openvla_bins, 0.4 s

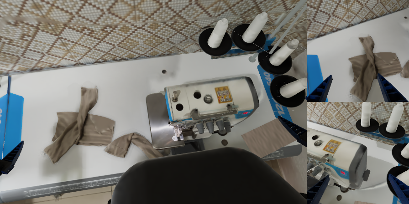R 388 21 545, -43 -44 78, 84 -51 18, 101. L -410 113 567, 17 -52 84, 97 23 -6, 72. Camera 846, 0 -33 -94

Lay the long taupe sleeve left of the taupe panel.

128 128 128 128 128 128 255 148 115 213 100 124 133 179
